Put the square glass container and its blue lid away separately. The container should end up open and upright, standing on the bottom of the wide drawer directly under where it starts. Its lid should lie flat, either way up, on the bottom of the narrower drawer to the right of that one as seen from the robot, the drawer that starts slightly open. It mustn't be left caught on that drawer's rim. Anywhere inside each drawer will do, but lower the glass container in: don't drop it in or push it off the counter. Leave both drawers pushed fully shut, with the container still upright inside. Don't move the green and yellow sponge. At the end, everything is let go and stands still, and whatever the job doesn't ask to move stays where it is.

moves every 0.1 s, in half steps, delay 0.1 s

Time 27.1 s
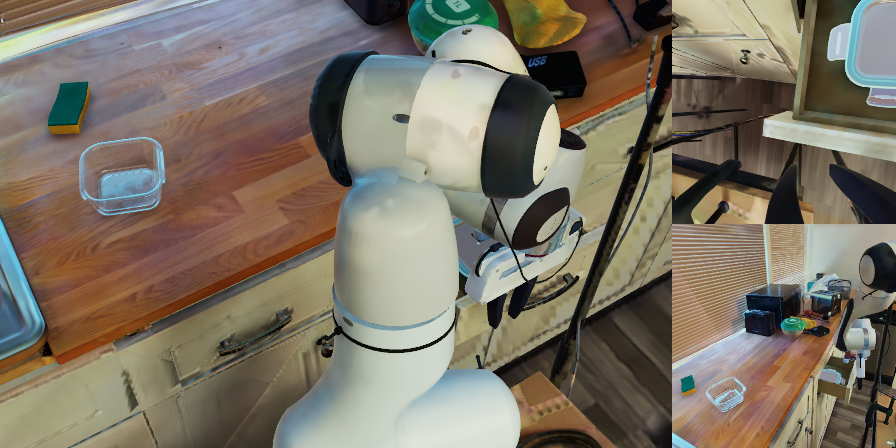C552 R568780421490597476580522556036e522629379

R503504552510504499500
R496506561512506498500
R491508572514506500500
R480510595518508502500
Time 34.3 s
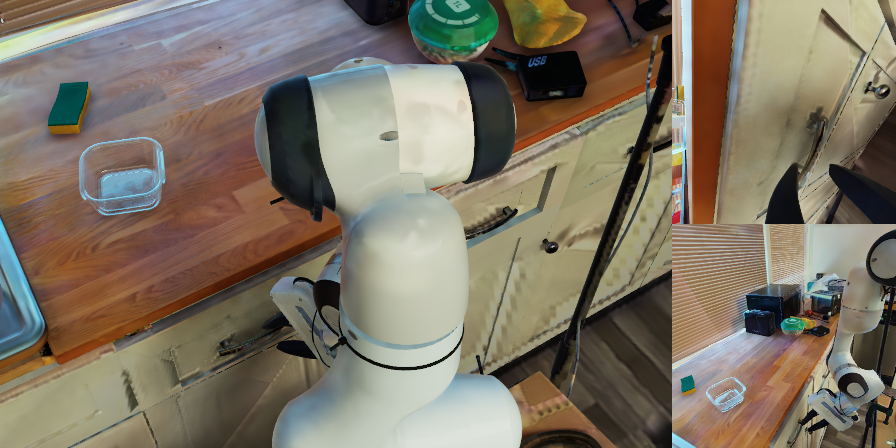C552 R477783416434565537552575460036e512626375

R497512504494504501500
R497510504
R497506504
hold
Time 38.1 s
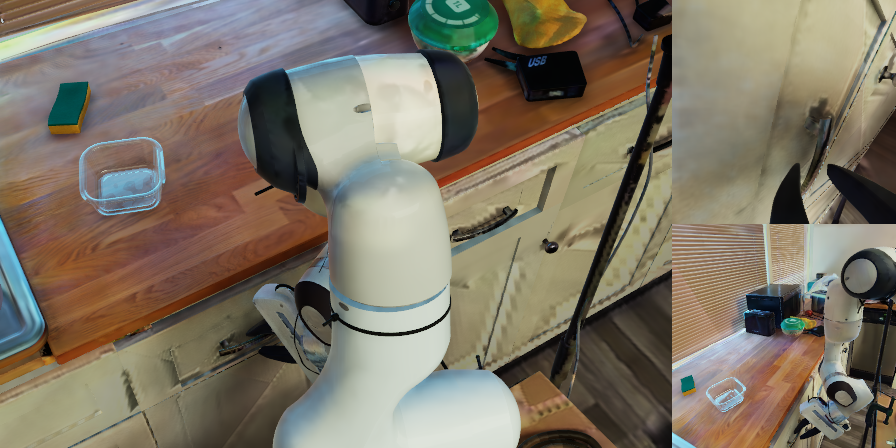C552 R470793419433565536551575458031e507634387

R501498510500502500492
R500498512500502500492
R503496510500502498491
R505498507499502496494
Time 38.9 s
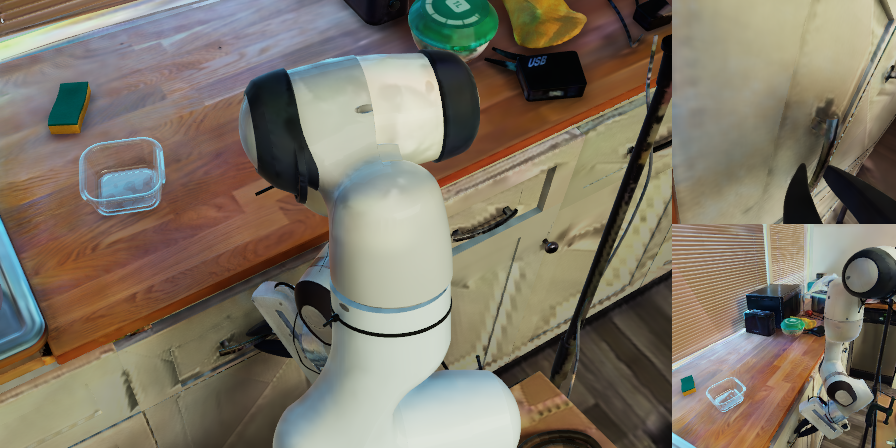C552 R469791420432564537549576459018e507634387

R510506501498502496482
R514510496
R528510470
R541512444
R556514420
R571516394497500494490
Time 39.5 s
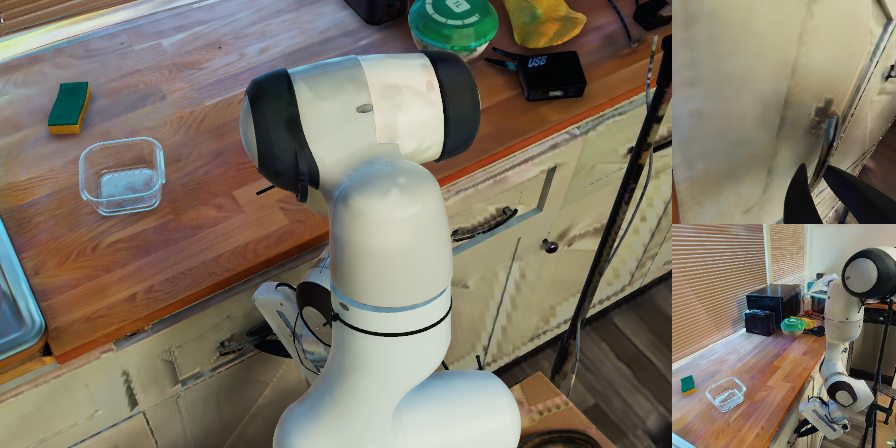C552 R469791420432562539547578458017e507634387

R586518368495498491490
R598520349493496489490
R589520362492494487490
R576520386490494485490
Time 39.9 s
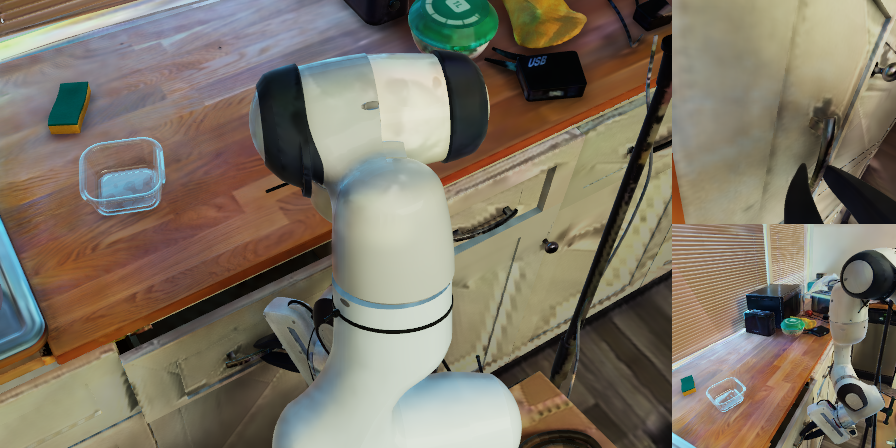C552 R473791413431559541544580460017e509635388

R561520412490494485490
R550520431490494485490
R547520440490494485490
R545520440490494485490
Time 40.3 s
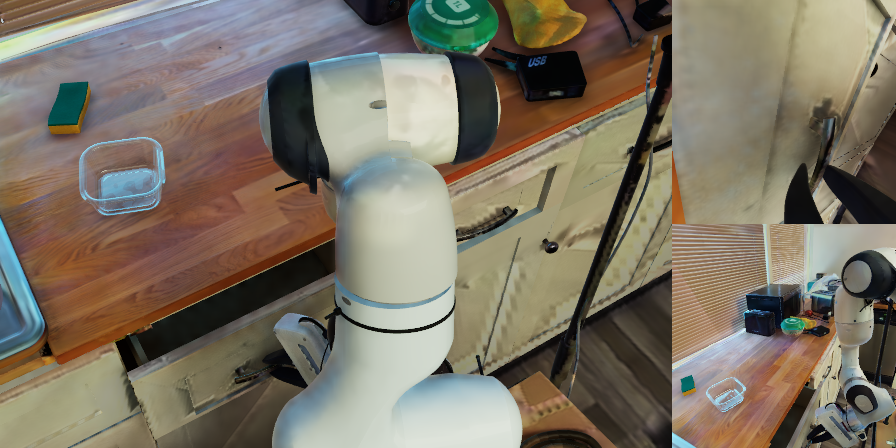C552 R476791408431559541544580460017e511635388

R545520440490494485490
R545520440490494485490
R529514458490494485490
R513508478490494485490
R514498482490494485514
R515490488490494485500
R522480485490494485512
R522464485493498493500
R528456482493500495500
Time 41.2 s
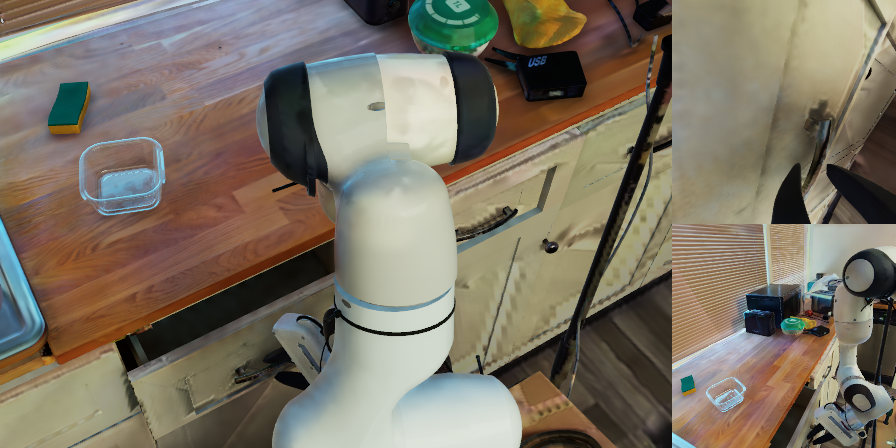C552 R477793407433564538550577459030e511634387

R528448480
R539432487493482493500
R552418497490466485500
R564406514489454479500
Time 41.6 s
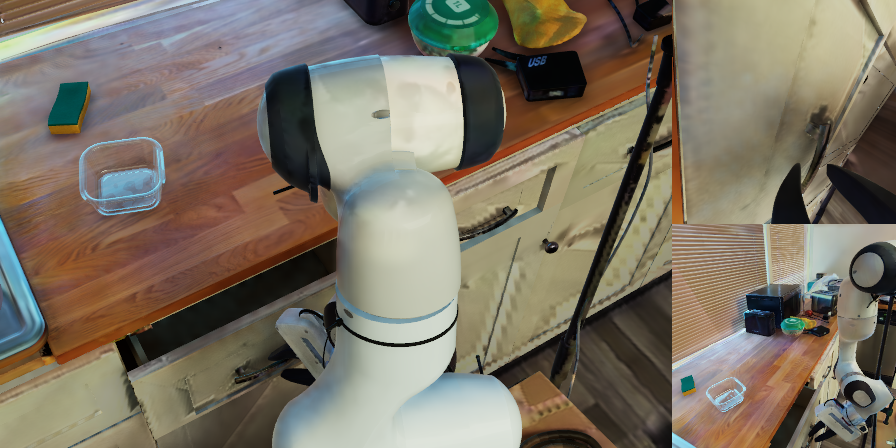C552 R480790407433567532555574461030e512630381

R569398534493452475500
R568398540495450472500
R567404536494450470500
R567408534498450468495
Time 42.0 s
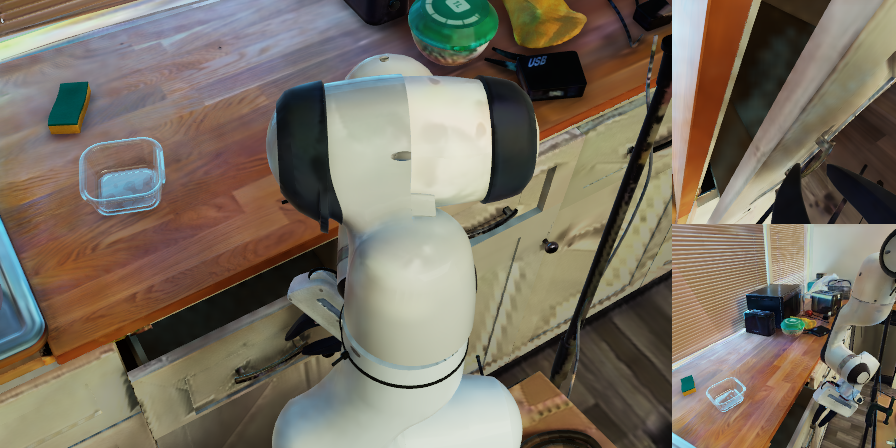C552 R488779411434575509572565476030e515623366

R567410534502452468495
R565406538512454466485
R563402538516454468487
R556400541520454469485
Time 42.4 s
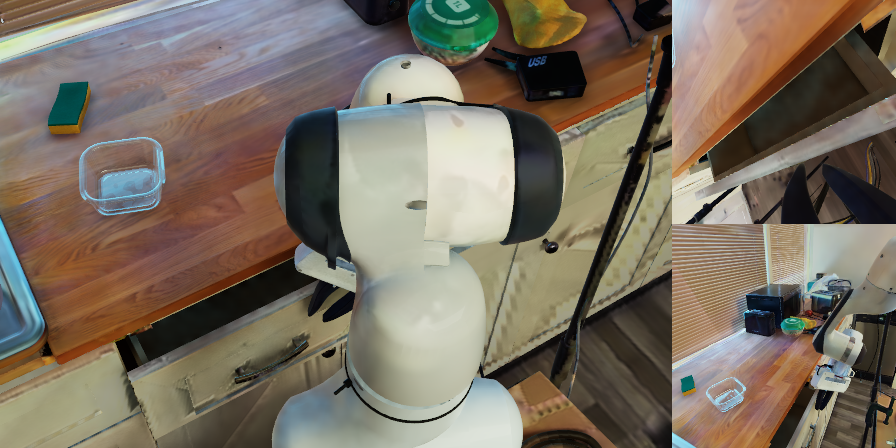C552 R496768418447585492585553500017e517619354

R549400540520454469491
R529416557519454471492
R509432571516456470500
R489454586513458472500
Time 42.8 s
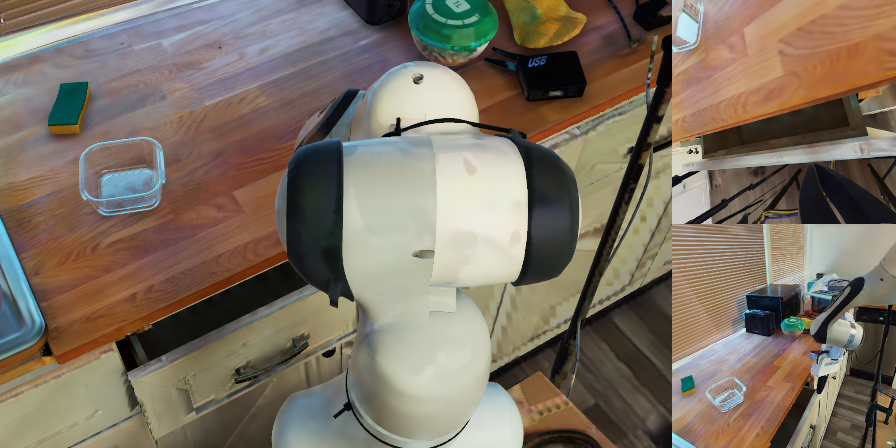C552 R502757426462592489587539529000e517618346

R478472598509458473500
R483488573503472479500
R494500545498486486500
R506504519497498490500
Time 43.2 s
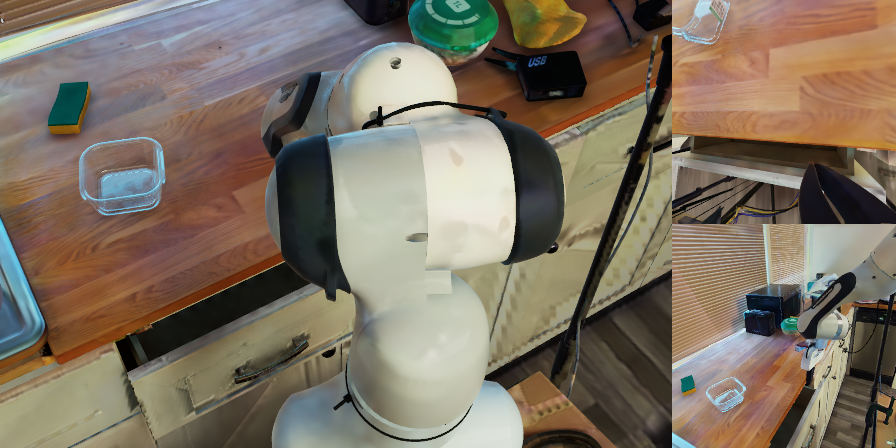C552 R498752438473596489582528549000e515619349

R515500506497502492500
R516512500499504492500
R518528496501504492500
R518546496501504494500
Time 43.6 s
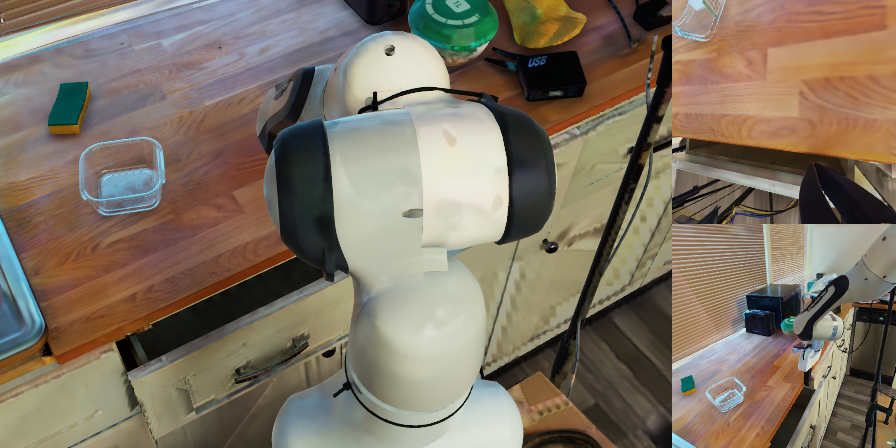C552 R497754440475596487582528550000e515619355

R517562494501504494500
R517572492501504494500
R513574490
R514552484502500498500
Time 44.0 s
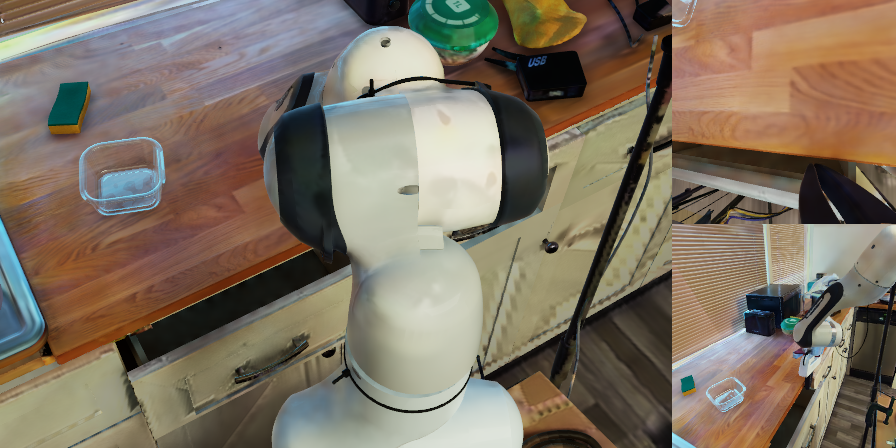C552 R499762439477596486583527549000e515621360

R515528478
R519508473502500498500
R522496469502500498500
R531492458500500498500
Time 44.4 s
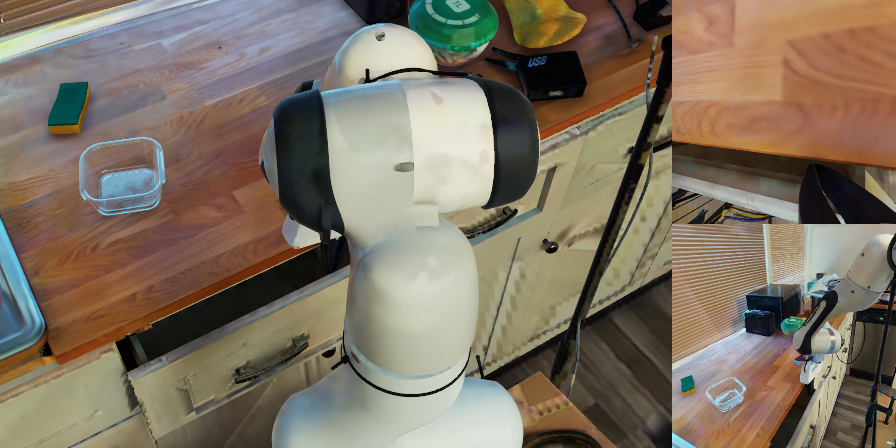C552 R500768437478596484583528548000e514622365

R538488447498498496500
R551488423493496495500
R564488399489496493500
R575490378485494492500
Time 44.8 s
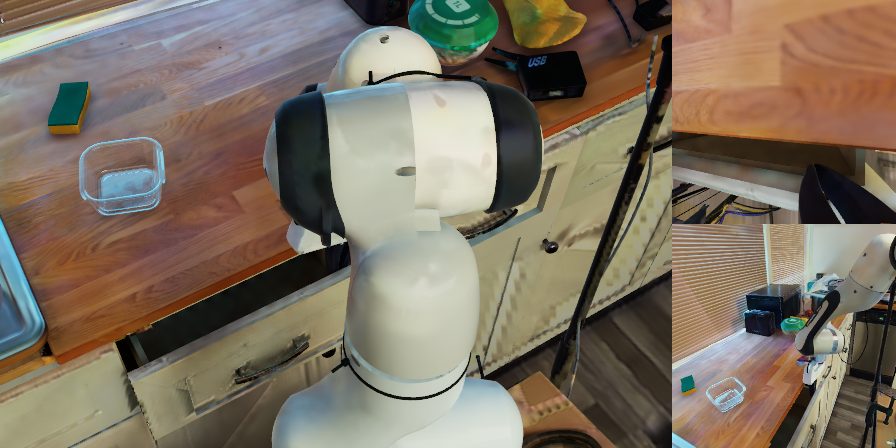C552 R502768434478596482583528548000e515622363

R588490354481494492500
R595490343481494490500
R596488337481494490500
R594488337481494492500
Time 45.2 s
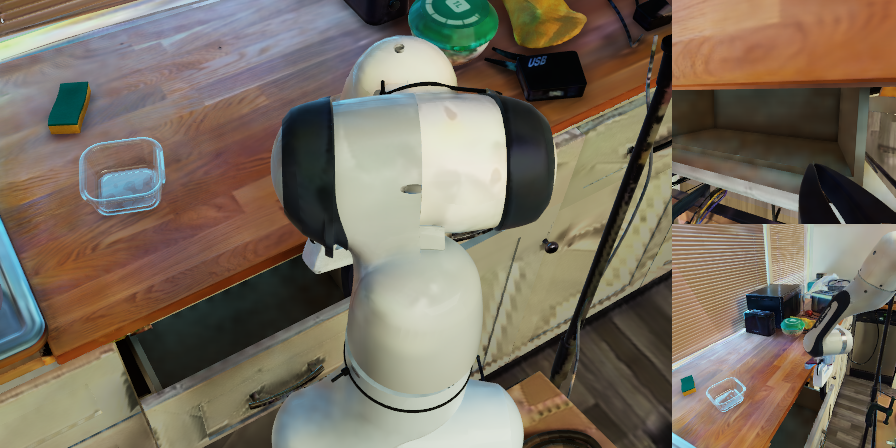C552 R509769422481595474582529549000e516620358

R589488340481494492500
R569490372485496494500
R547490405491496495500
R528490436
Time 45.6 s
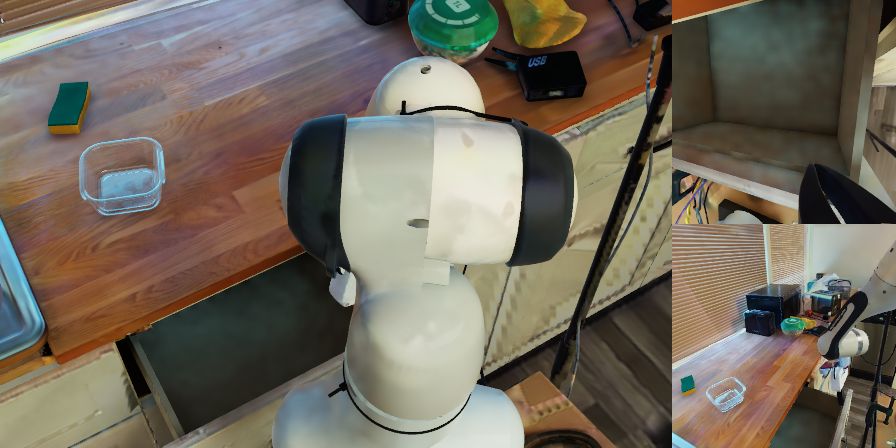C552 R519768407485593466582531547000e518619351

R519490455
R515490460
R515490460
R515490460
R515490460
R502494488
R492498515
R481450525504500499500
R472402530508502499500
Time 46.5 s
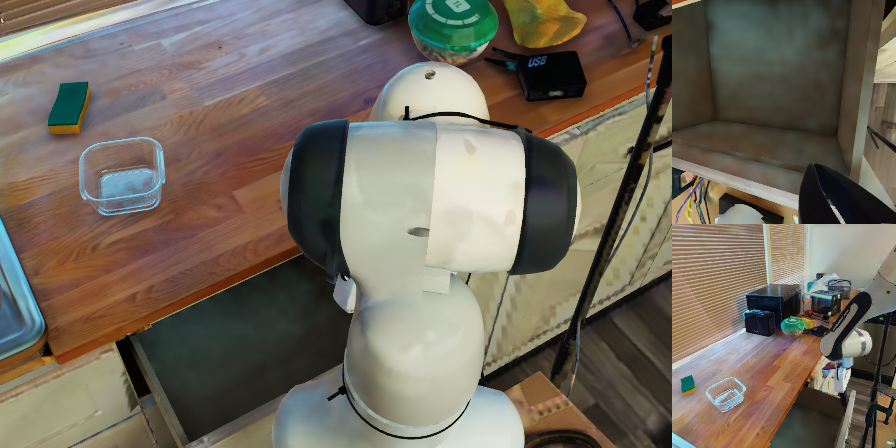C552 R519768406485593465582531548000e518618349

R453368540514506500514
R435346546518510500506
R407362560520516499506
R386390569518520500500
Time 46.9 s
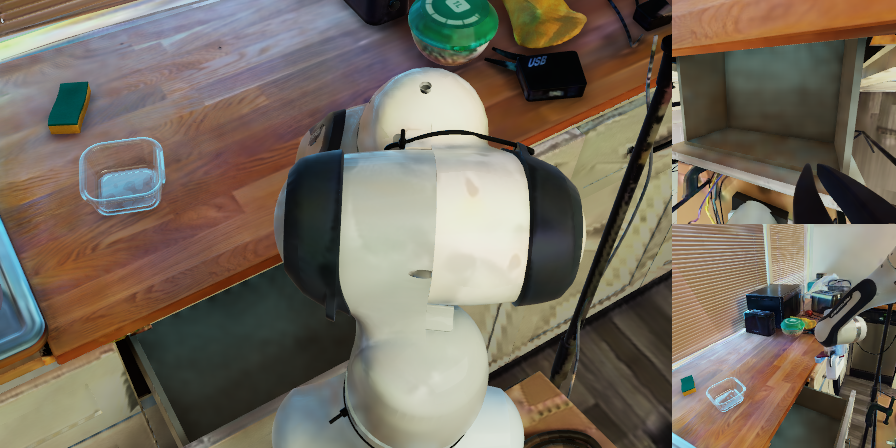C552 R514753414484594469582530548006e517618341

R373420579514522500511
R369440583508522501508
R370450591506524501511
R371454597504524503508
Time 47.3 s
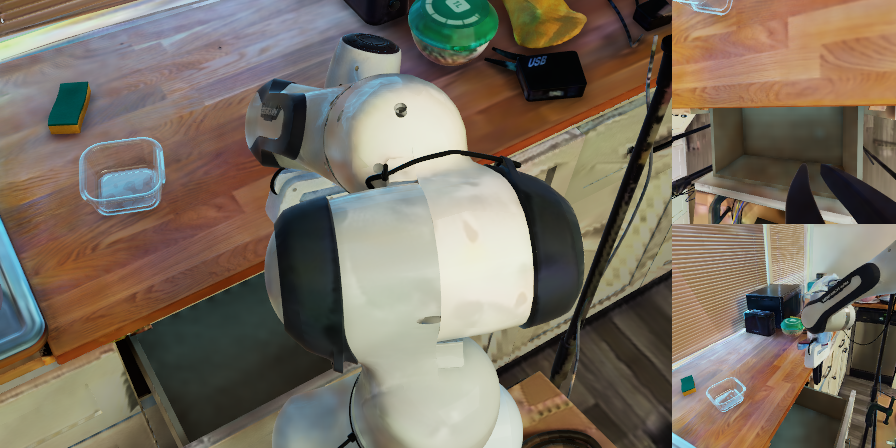C552 R495740425482596478586526544017e516618335

R372458603504524503512
R370460607504524503508
R369466611506524503512
R367470614506526503508
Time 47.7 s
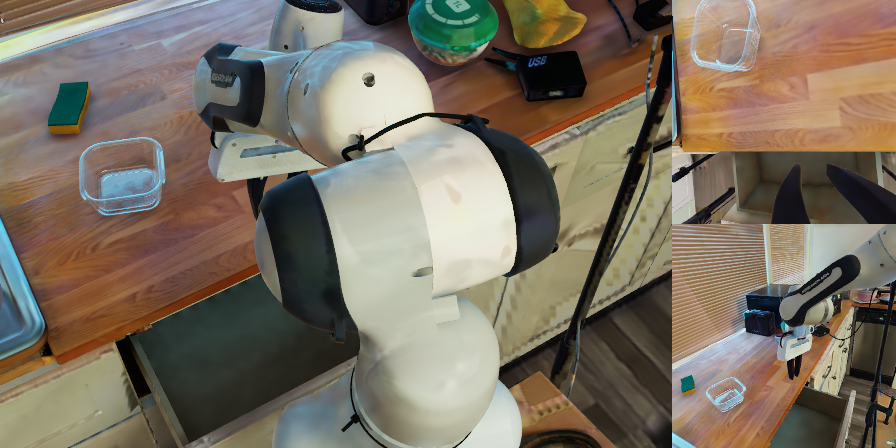C552 R476733438479596483589526537032e513618344

R363482614508526503505
R363494614508526503500
R361508612508526503500
R363520612508524503500
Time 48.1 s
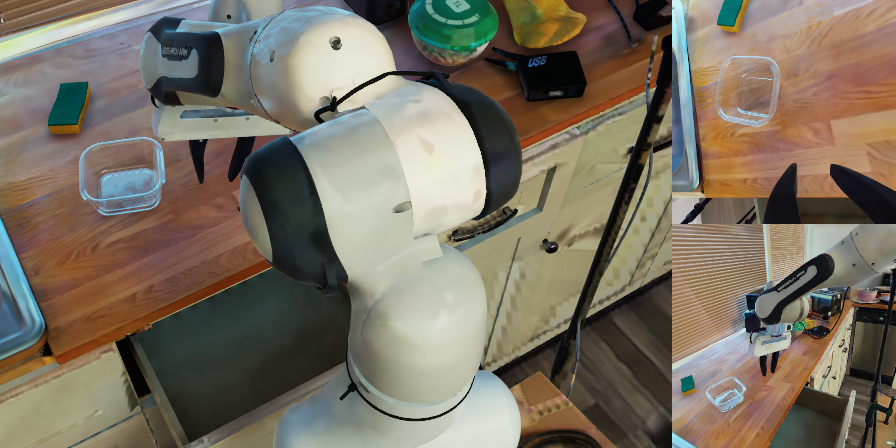C552 R456730453476597489592526529038e509620357

R384540601506522501500
R403554593506518499500
R442542568506514497500
R472524546506510497500
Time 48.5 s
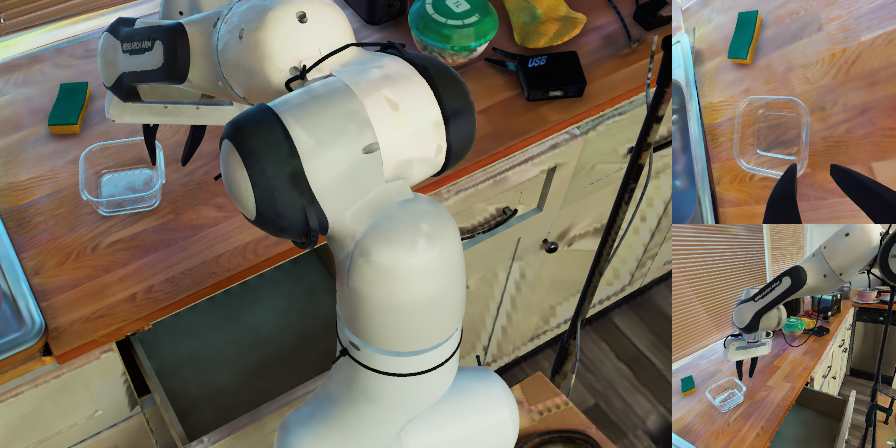C552 R438736465473596493594528522038e504626371

R494502529506508497500
R504486518505506495500
R506482513505506495500
R507484509505506495500
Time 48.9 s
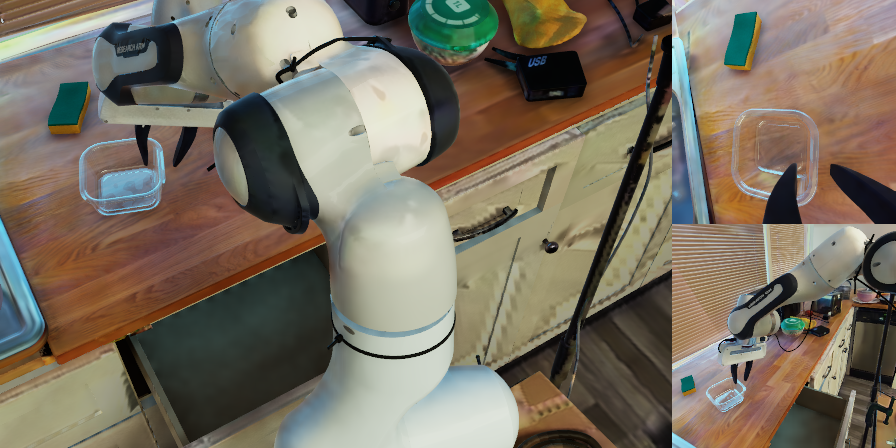C552 R435739469473596493594528520038e502629376

R507486505506504497500
R506490501
R506494497
R505498495
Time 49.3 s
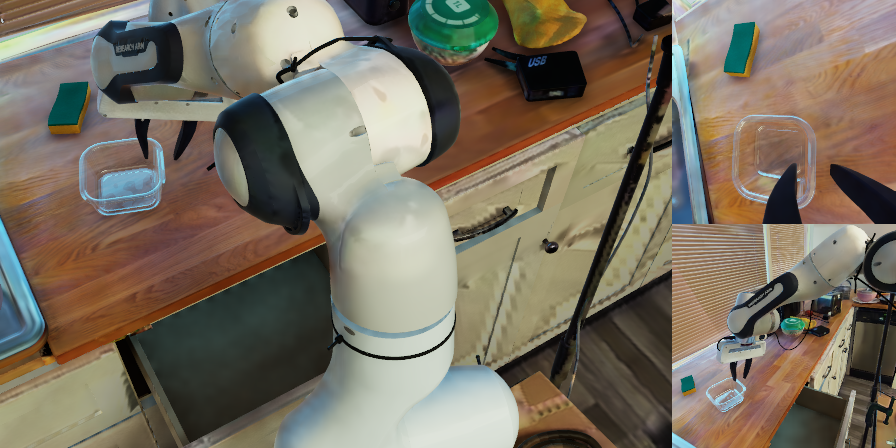C552 R435738470474596495595527519038e502628376

R505502493
R505504493
R503504494
R503502496
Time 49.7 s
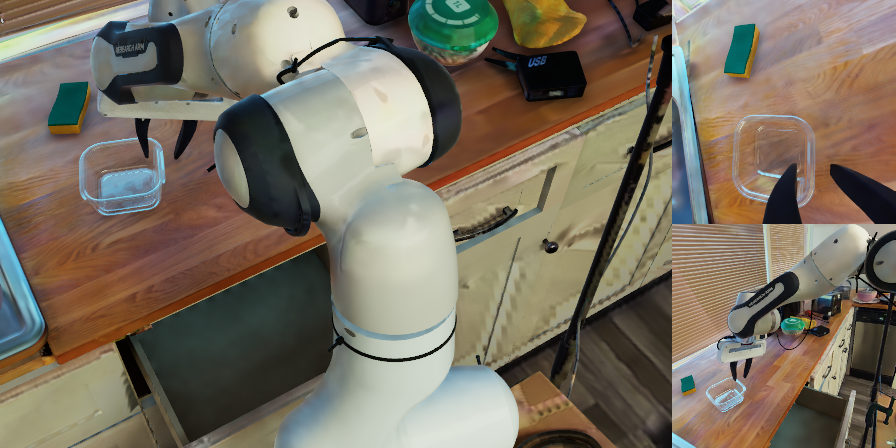C552 R436737470474596496595526519038e502628375

hold
hold
hold
hold
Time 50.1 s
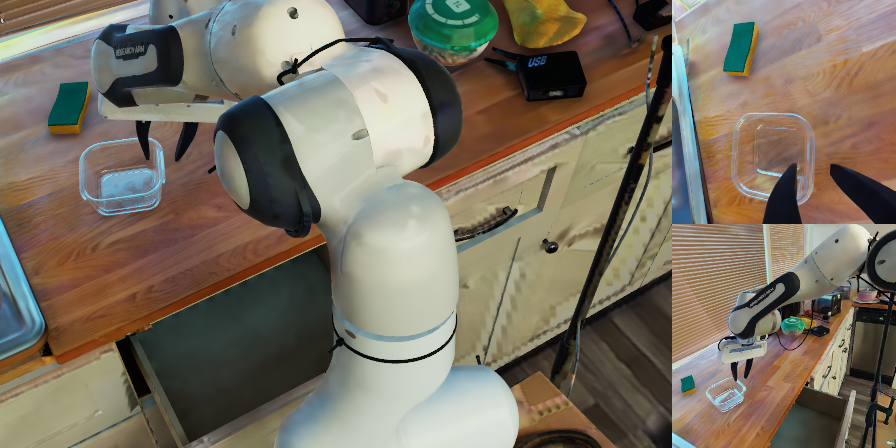C552 R436738469474597496595526519038e502628375

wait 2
R496512501498500498500
R492522501496502499500
R490534501
R486542504
R485550506
R483554508
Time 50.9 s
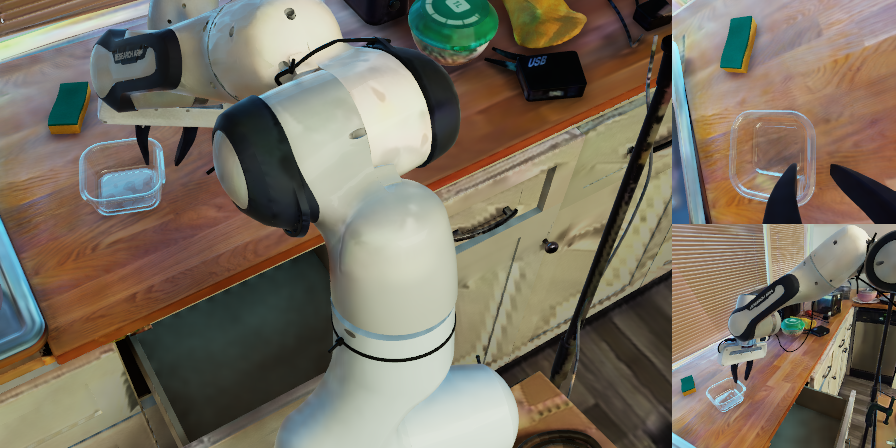C552 R436740468475597495595526518038e502628376

R483556508498502500494
R483556508498502500494
R487542510500502500489
R489530509500500500492
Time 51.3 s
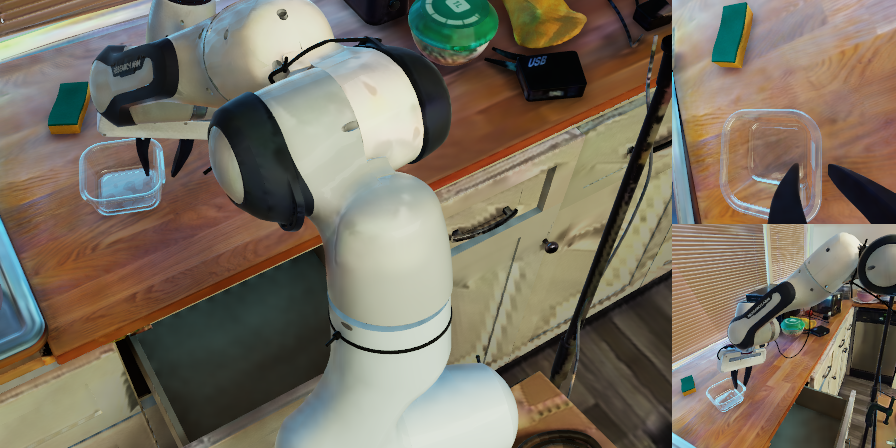C552 R434746468475597495595526518031e500630378

R493518509500500500495
R495512509
R495510509
R495510509
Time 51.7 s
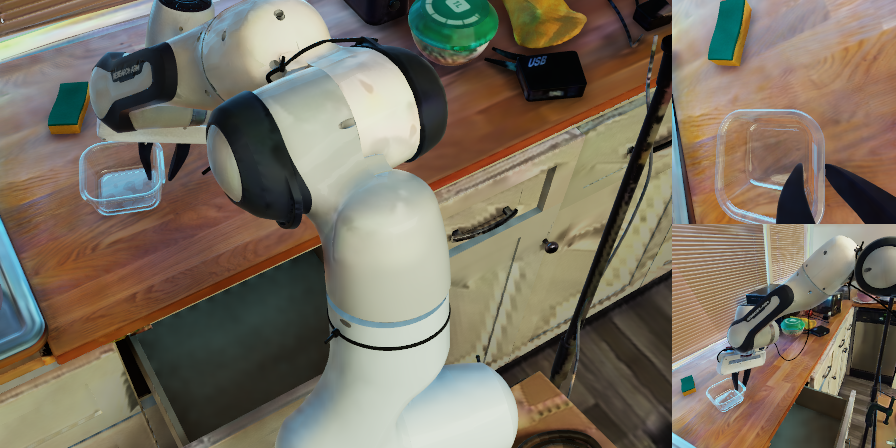C552 R434748468475597495595526518025e500631380

R495510509498500500491
R495508507498502500491
R495504509498502500487
R495500509500500500491
R495498507500500500487
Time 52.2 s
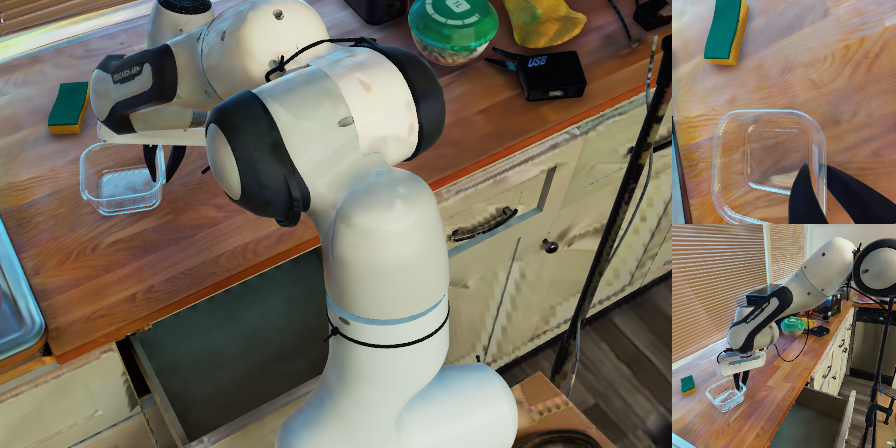C552 R433749469475597495595526517010e499631381

R496498502500500500491
R498498500500500500492
R500498498498500500492
hold
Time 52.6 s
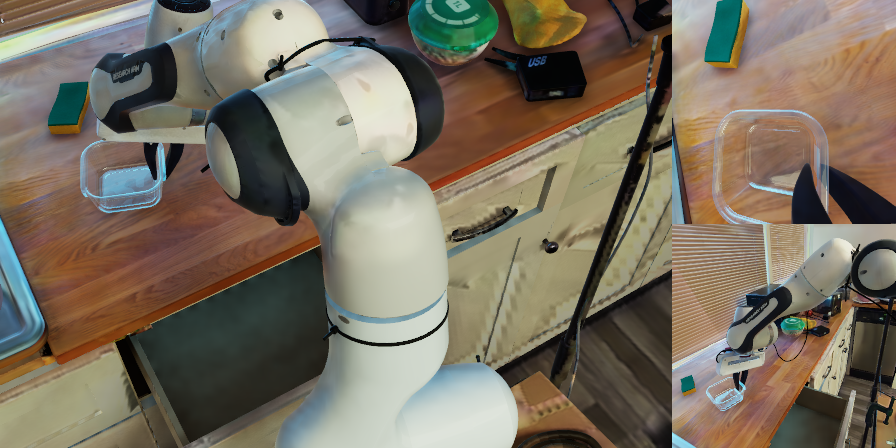C552 R433749470475597495595525517008e499632381

hold
hold
hold
hold
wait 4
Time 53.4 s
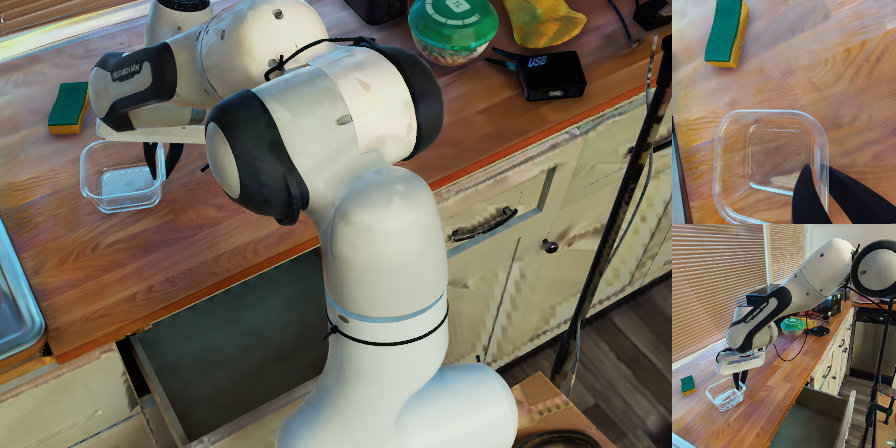C552 R433749470475597495595525517008e499632381

R500472498
R500446498
R514428480502496502492
R529414462502494502492
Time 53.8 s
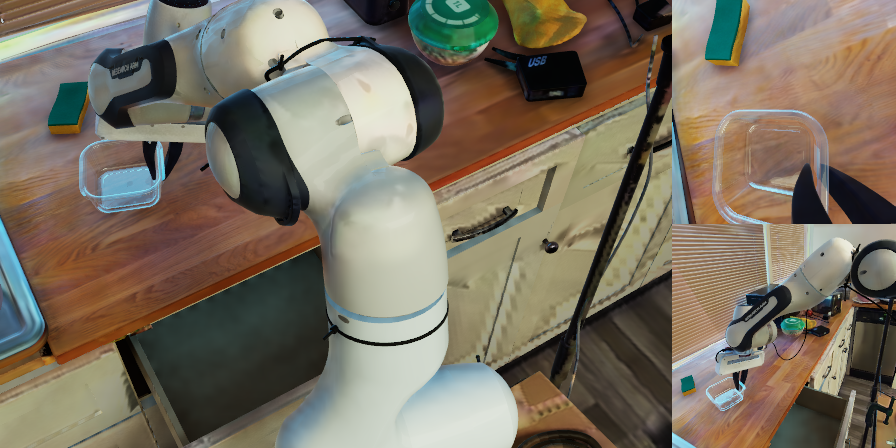C552 R433748469475597493595525517008e500631380

R557426426504488503492
R577444393503482506492
R594464367503478508492
R600476352503476508492
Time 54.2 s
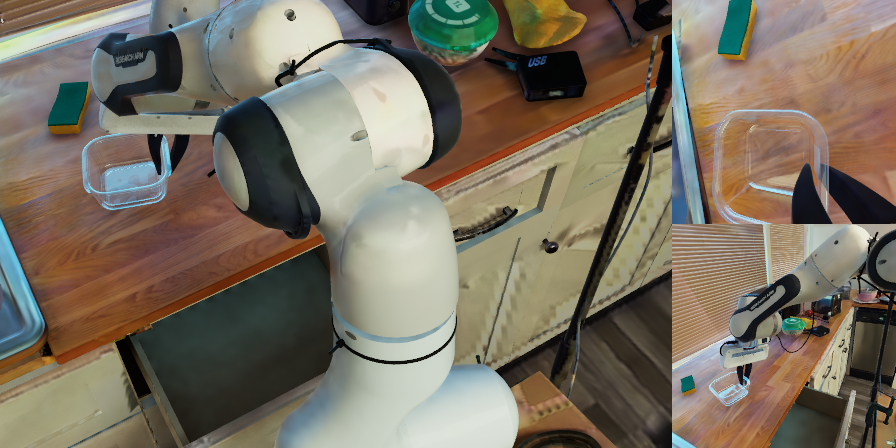C552 R438740463476597491594526522008e503627373

R602480350505476507492
R602480352505476507492
R601478354507478507492
R601478358507478507492
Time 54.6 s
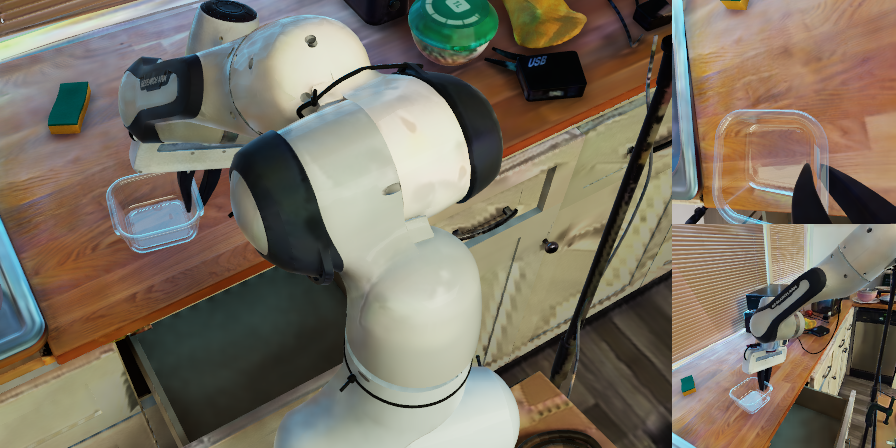C552 R451740444476596486591528532008e508620357

R601478360507478509492
R601480360507478509492
R594486367507480511492
R587492372507484511492
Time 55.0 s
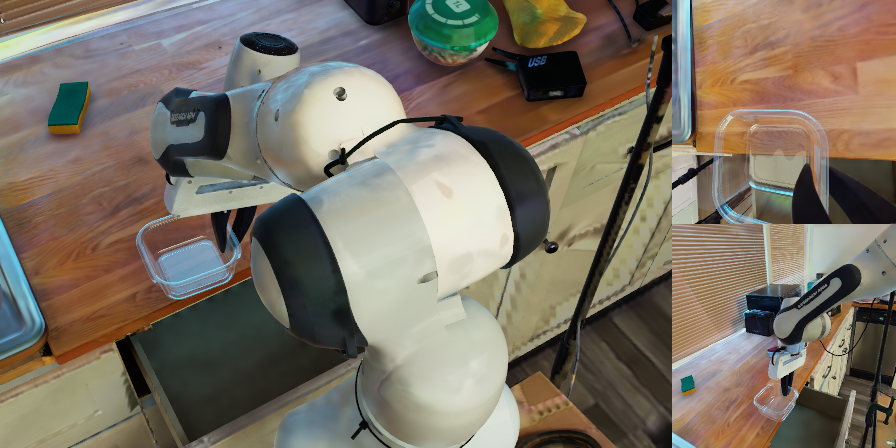C552 R465740425477596483587528541008e513618339

R572502386507490511492
R561508395507494511492
R539504427509496511492
R520498453509498511492
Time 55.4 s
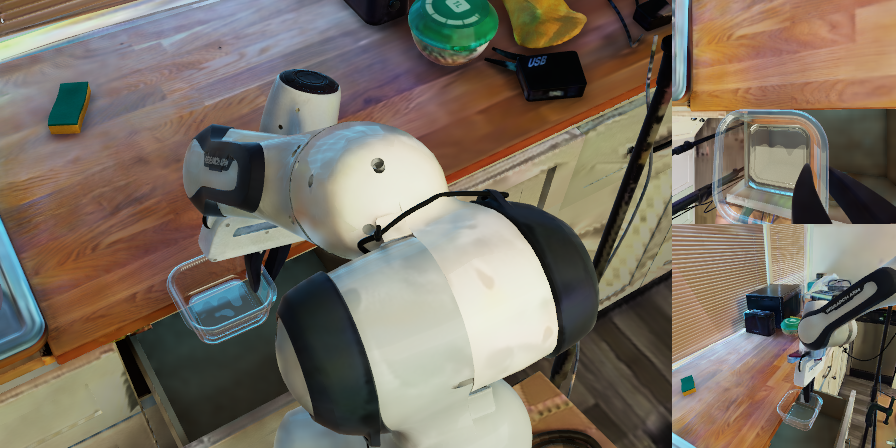C552 R477742410478596481584529545008e518619323

R505490477509498511492
R497488490507498511492
R495488495507498511492
R495490495505498511492
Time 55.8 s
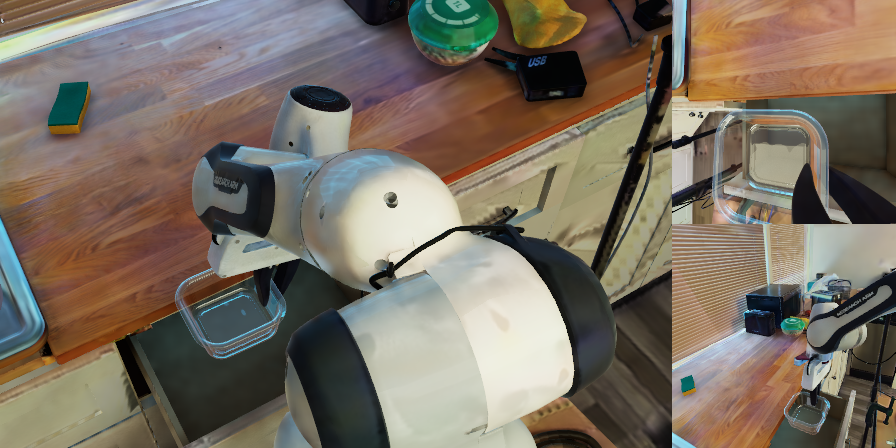C552 R479743407477596482584529546008e519621317

R497492494507498509492
R499494494505498505492
R499496494
R498498496
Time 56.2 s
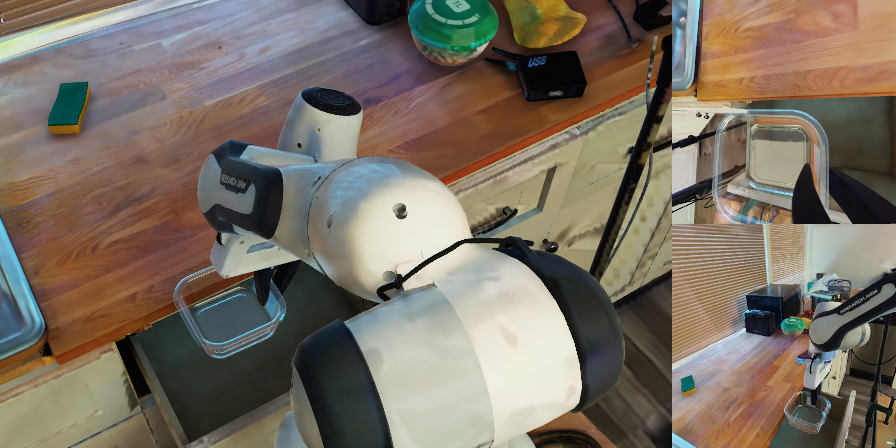C552 R478741406473595483583531547008e520621315

hold
hold
R499502504
R501502506
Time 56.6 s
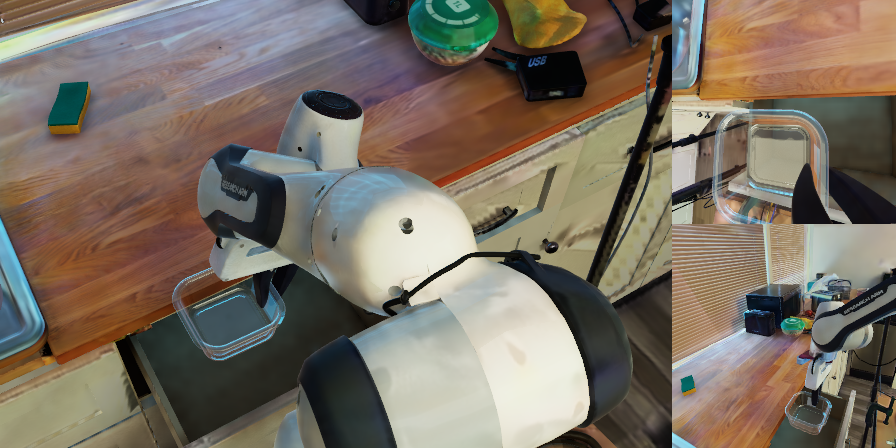C552 R478741405473595484582531548008e521622314

R501502506
R501538506
R501572506
R501606504500500500492
R502630500
R502640498
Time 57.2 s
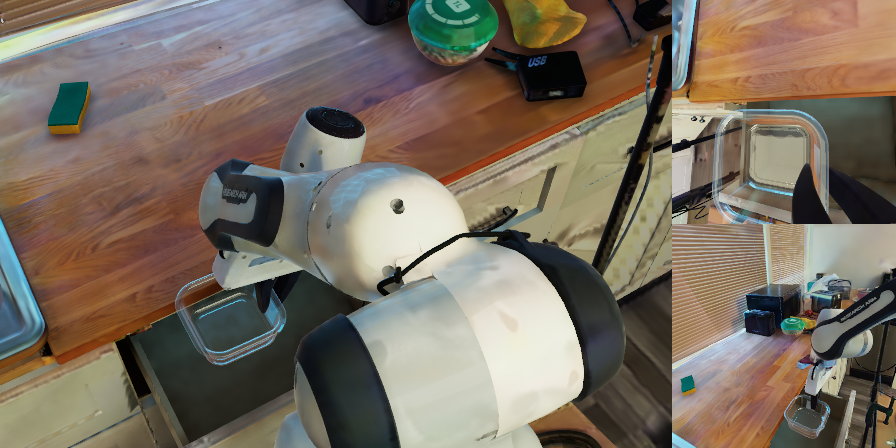C552 R478748406472595488583531547008e520620319

R502644500494498497492
R502642500494498497492
R502640500494498497492
R502636500496496497492
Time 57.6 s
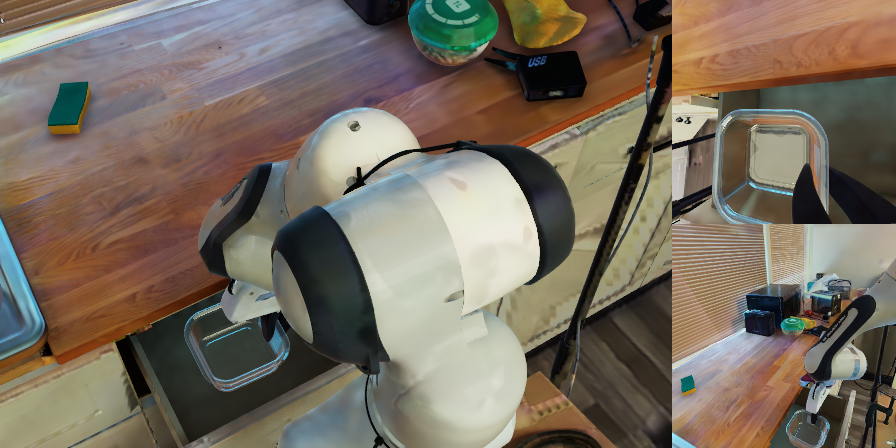C552 R479767405471595488583531546008e515618340

R500634502496496497492
R499618504495496495492
R499606506495496495492
R495582507497496494492
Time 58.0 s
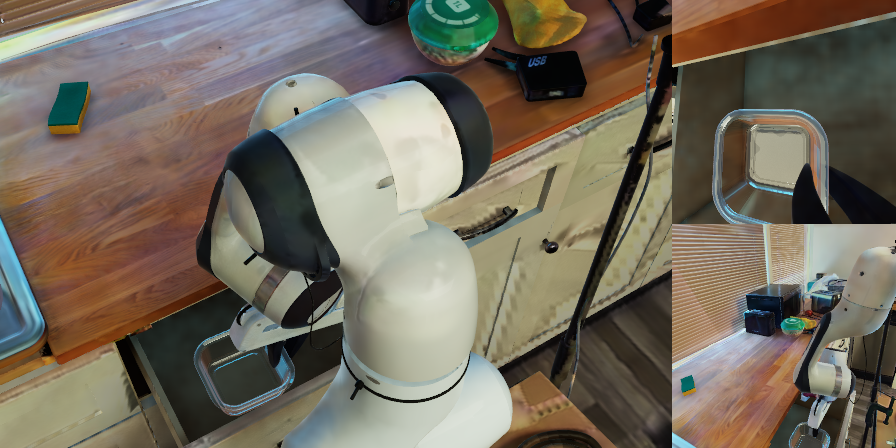C552 R480783404471595488583531546008e505622362

R491564505499496496492
R488548502499496496492
R488540500499496496492
R490538497499496496492
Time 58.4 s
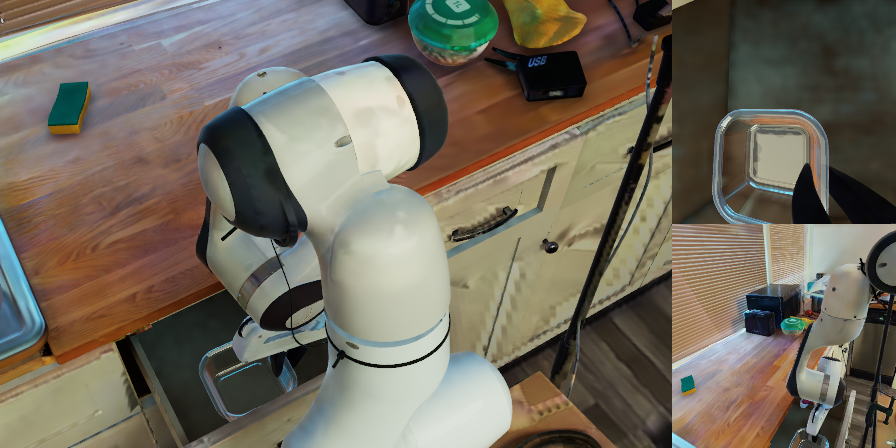C552 R480792405473596488584529546008e498628373

R492538497499496496492
R493532495499496496492
R493526495
R493520495
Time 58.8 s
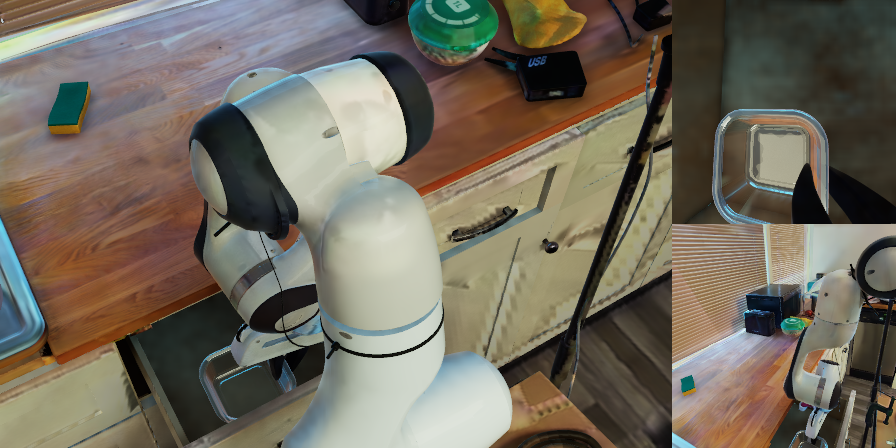C552 R480795406475596489584527546008e496630377

R493516493
R493512493
R495510493
R498508496
